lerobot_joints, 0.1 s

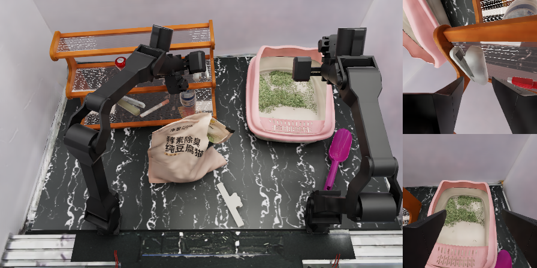R joints -1 69 74 -44 0 0, 353 -313 292, 78 -2 -62, -2 -100 0, 86. L joints -24 105 88 -25 14 157, 454 55 198, 56 -52 -65, 27 85 -45, 41. Camera -270 -11 951, 53 4 -85, 0 -100 -4
{"right_j1.pos": -1.4, "right_j2.pos": 69.0, "right_j3.pos": 74.5, "right_j4.pos": -43.7, "right_j5.pos": -0.1, "right_j6.pos": -0.2, "right_grip.pos": 100, "left_j1.pos": -24.1, "left_j2.pos": 105.0, "left_j3.pos": 88.3, "left_j4.pos": -25.2, "left_j5.pos": 14.3, "left_j6.pos": 156.5, "left_grip.pos": 48}

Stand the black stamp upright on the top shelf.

{"right_j1.pos": -1.4, "right_j2.pos": 69.0, "right_j3.pos": 74.5, "right_j4.pos": -43.7, "right_j5.pos": -0.1, "right_j6.pos": -0.2, "right_grip.pos": 100, "left_j1.pos": -22.9, "left_j2.pos": 101.0, "left_j3.pos": 82.9, "left_j4.pos": -21.4, "left_j5.pos": 11.2, "left_j6.pos": 158.3, "left_grip.pos": 48}
